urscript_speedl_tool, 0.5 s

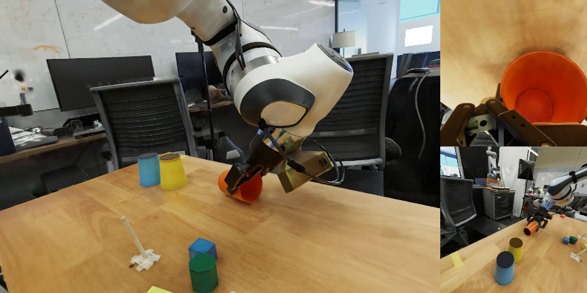R 23 261 567, -43 77 47, -76 -3 -65, 75. Camera 291, -3 27 96, 99 12 0

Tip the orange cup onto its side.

speedl(in_tool([-0.010, -0.008, -0.022, 0.00, 0.57, 0.00]), a=5)
rq_move(0)
